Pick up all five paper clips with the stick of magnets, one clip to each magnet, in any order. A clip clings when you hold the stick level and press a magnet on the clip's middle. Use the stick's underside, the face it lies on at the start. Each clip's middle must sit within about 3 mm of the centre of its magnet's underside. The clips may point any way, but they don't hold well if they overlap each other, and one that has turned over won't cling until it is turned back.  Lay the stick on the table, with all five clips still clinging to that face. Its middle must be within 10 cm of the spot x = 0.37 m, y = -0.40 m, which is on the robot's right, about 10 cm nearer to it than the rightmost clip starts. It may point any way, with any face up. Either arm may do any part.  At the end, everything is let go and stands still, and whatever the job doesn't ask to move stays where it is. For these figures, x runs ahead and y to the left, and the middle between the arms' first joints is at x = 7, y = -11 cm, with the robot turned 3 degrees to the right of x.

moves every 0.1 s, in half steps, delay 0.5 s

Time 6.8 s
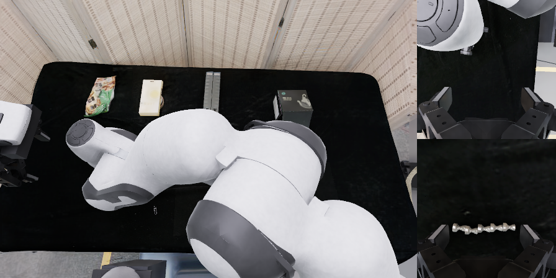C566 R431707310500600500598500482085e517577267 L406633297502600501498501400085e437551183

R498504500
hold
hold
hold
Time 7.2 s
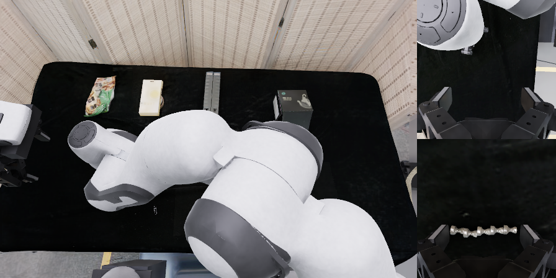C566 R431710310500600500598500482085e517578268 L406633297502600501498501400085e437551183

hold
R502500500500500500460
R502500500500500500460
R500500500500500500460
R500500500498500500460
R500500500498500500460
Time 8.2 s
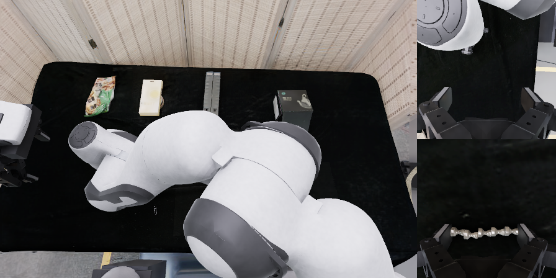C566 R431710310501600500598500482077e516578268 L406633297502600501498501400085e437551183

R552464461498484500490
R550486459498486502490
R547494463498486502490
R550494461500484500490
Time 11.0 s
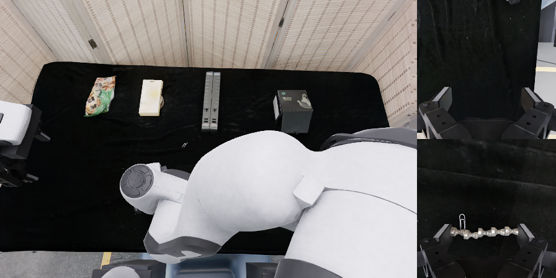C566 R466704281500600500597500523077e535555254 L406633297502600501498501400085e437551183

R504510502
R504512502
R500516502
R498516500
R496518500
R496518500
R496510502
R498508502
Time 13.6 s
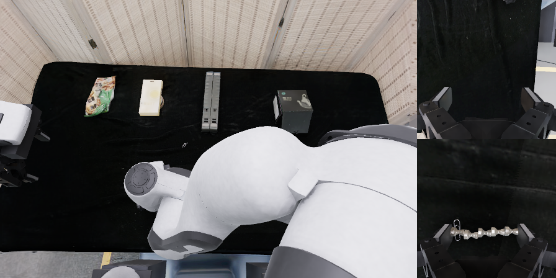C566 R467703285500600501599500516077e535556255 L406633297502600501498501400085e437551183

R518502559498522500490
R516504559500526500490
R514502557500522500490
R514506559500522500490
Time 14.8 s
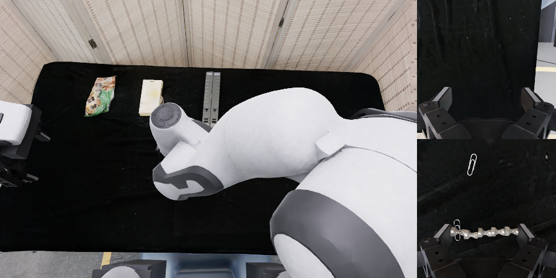C566 R479702320500600500594500465077e540559263 L406633297502600501498501400085e437551183

R507506529500510500490
R506508525500508500490
R502506518500506500490
R501502514500506500490
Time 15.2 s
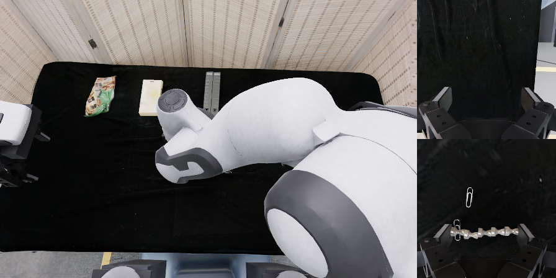C566 R481703328500600500589500455077e540562267 L406633297502600501498501400085e437551183

R502504516500506500490
R504504516500506500490
R504506516500506500490
R501504510
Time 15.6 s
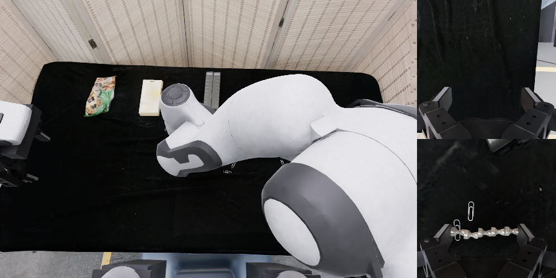C566 R483704332500600500586500449077e540563268 L406633297502600501498501400085e437551183

R499502506
hold
hold
hold
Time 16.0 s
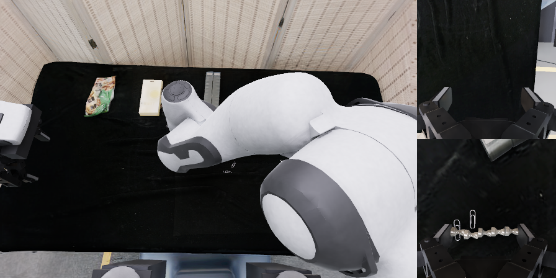C566 R483704335500600500584500446077e540564269 L406633297502600501498501400085e437551183

hold
R502508500
R504512502
R504512502
R500510502
R500512502
R500516502
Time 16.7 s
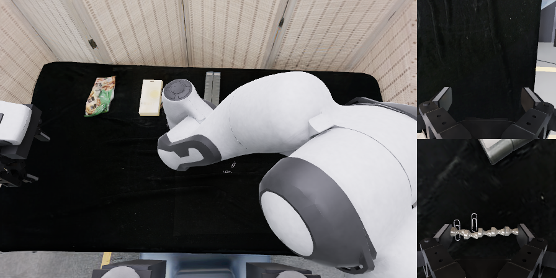C566 R483704336500600500584500445077e540565270 L406633297502600501498501400085e437551183

R500518502
R500512502
R498508502
R500506504
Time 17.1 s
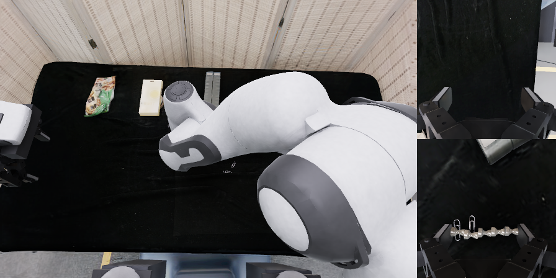C566 R484707335500600499584500445077e539566271 L406633297502600501498501400085e437551183

R500508502
R500508502
R500508502
R500510502
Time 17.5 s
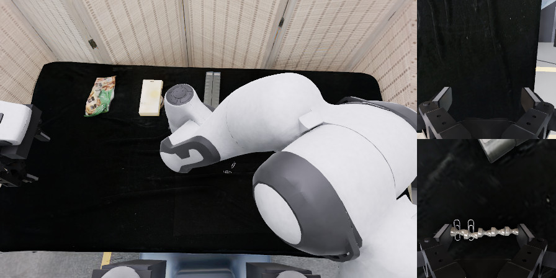C566 R484709335500600499584500445077e539567272 L406633297502600501498501400085e437551183

R500500500
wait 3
R506478495500506500490
R511458491500510500490
R534452477500522500490
R553464463500532500490
R541490468500522500490
R537498472500520502490
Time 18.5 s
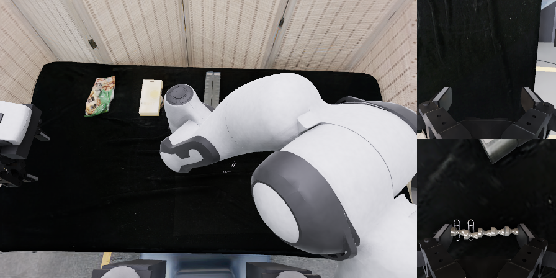C566 R484709336500600500583500444077e539566270 L406633297502600501498501400085e437551183

R543498468500528502490
R543496472500522500490
R545496469502522500490
R543500468500530500490
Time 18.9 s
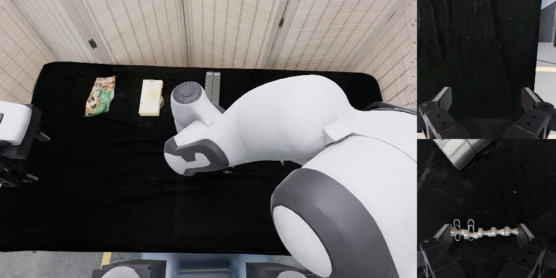C566 R492702330500600500572500431077e543559264 L406633297502600501498501400085e437551183

R541504470500522500490
R539502472502518502490
R534502477500522502490
R543504470500522500490
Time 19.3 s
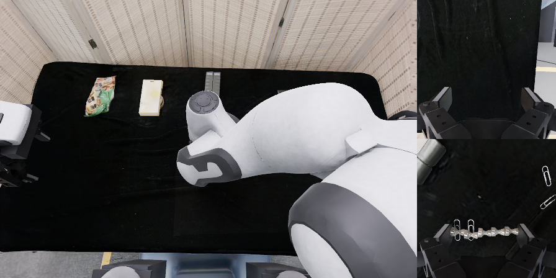C566 R499701325500600499559500419077e545555260 L406633297502600501498501400085e437551183

R527500483500512500490
R513500489502510502490
R515502489500512502490
R521504484500512500490
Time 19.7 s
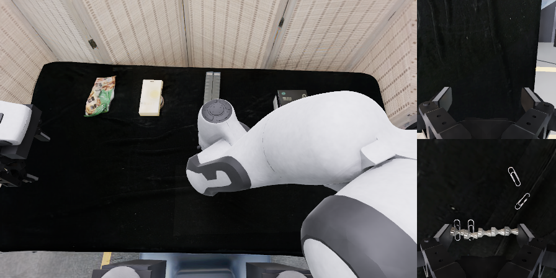C566 R508703319500600499543499410077e547553256 L406633297502600501498501400085e437551183

R519502488500508500490
R511500493502506500490
R511502493502508500490
R513502493500508500490
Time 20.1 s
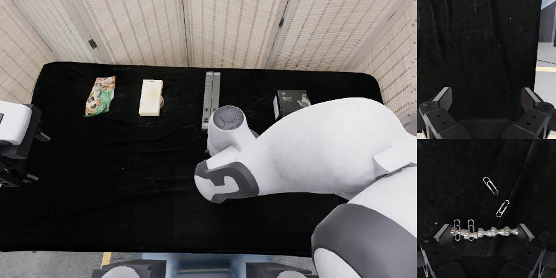C566 R513703315499600499535500406077e548551254 L406633297502600501498501400085e437551183

R513502493500506500490
R509500493
R506498495
hold
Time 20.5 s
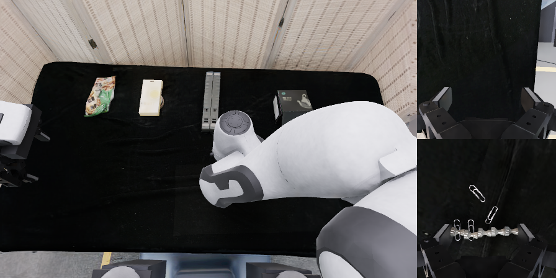C566 R516704313500600500529500404077e549551253 L406633297502600501498501400085e437551183

hold
hold
hold
R502504502500502500490
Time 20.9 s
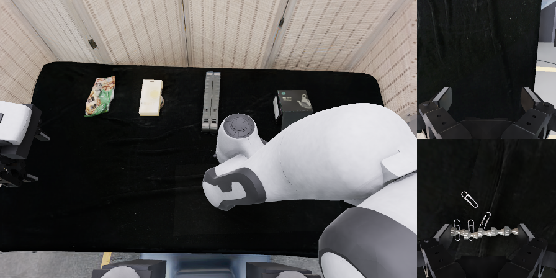C566 R518704312500600500526500403077e549551253 L406633297502600501498501400085e437551183

R506508503
R508510503
R504514504
R500516504
R498518502
R500518502
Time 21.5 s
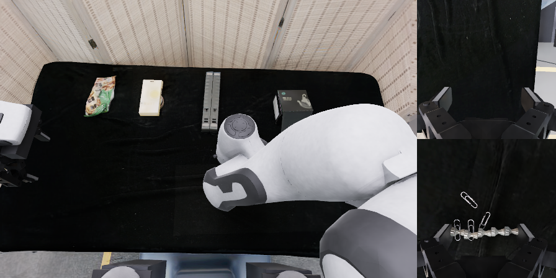C566 R518705312500600500525500403077e549551253 L406633297502600501498501400085e437551183

R500514502
R500510504
R498508504
R498508502
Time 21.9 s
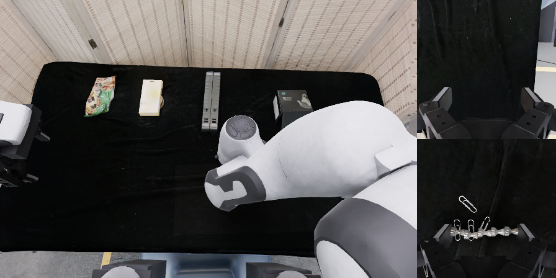C566 R519707312499600499525500403077e549552255 L406633297502600501498501400085e437551183

R500508502
R500506502
R500500500
hold
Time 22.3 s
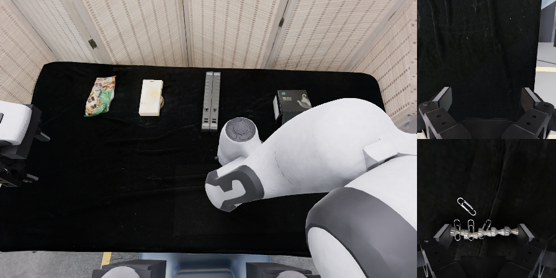C566 R519709312499600499525500403077e548553257 L406633297502600501498501400085e437551183

hold
hold
R500486502500494500490
R500470502500490500490
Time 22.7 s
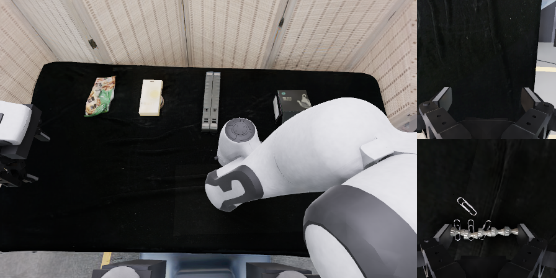C566 R519710312499600500525500403077e548553257 L406633297502600501498501400085e437551183

R503466506500480500490
R505474506500470500490
R505492512498466500490
R506496518498466500490
R506498524500468500490
R504502522500468500490
R503504512500482500490
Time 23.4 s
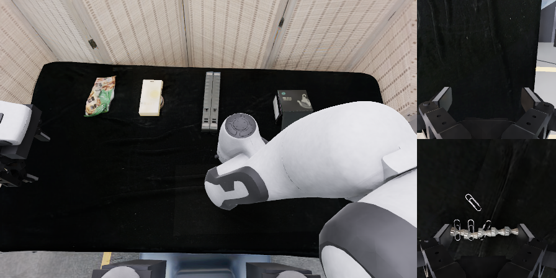C566 R519704313500600500539500408077e550551254 L406633297502600501498501400085e437551183

R501502512498484502490
R503502514500478500490
R503504514500478500490
R504506516500480500490
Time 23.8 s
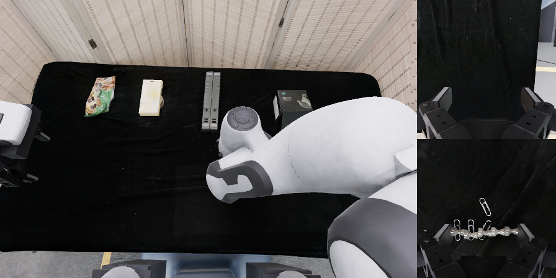C566 R520703317500600500561500420077e552551254 L406633297502600501498501400085e437551183

R503506514498478500490
R504504516498478500490
R501502510500488500490
R498502504
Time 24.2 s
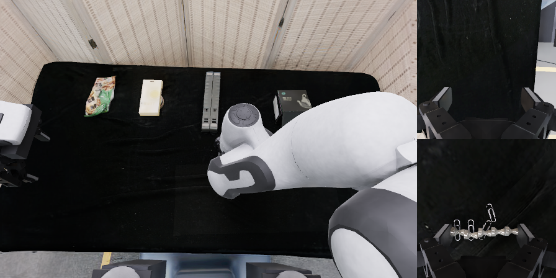C566 R521704319500600500571500429077e553552256 L406633297502600501498501400085e437551183

hold
hold
hold
hold
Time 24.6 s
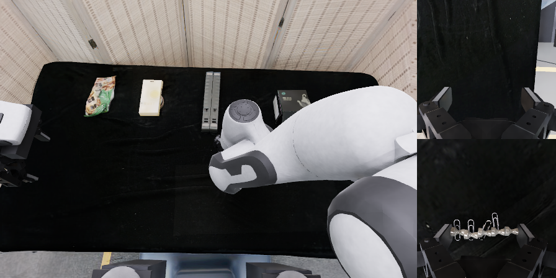C566 R521704322500600499579499439077e553553258 L406633297502600501498501400085e437551183

R500506502
R500512502
R500512504
R500512504
R500510502
R500514500
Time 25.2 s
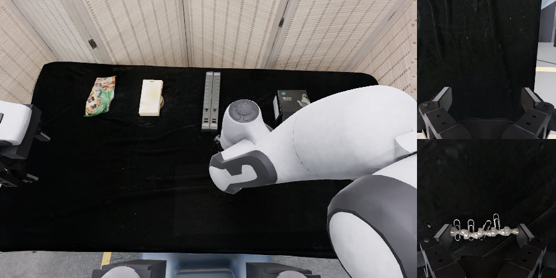C566 R521704321500600500580500439077e553553259 L406633297502600501498501400085e437551183

R500516502
R500514504
R500510502
R500506502
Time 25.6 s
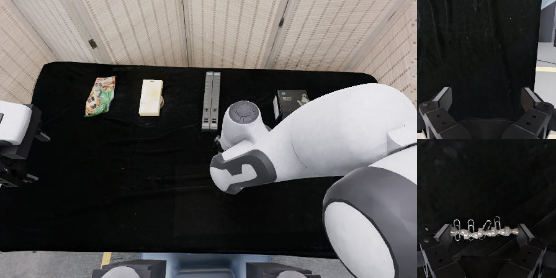C566 R521707322500600500580500439077e553554261 L406633297502600501498501400085e437551183

R500506502
R500506502
R500508502
R500500500
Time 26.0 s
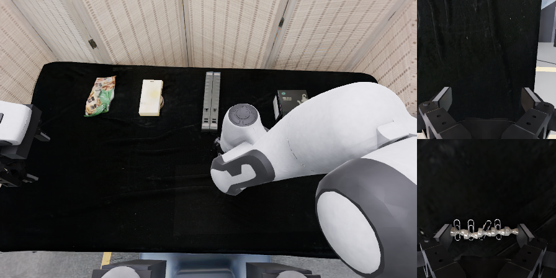C566 R521710322500600500580500439077e552556262 L406633297502600501498501400085e437551183

hold
hold
hold
R504480500500494500490
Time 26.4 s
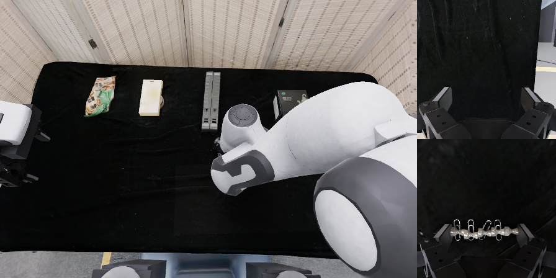C566 R521710322500600500580500439077e553555261 L406633297502600501498501400085e437551183

R510462499500490500490
R530454495500478500490
R543464492500468500490
R551486491498466500490
R552492495498466500490
R552496495500466500490
R554496495500466502490
R556500493500466502490
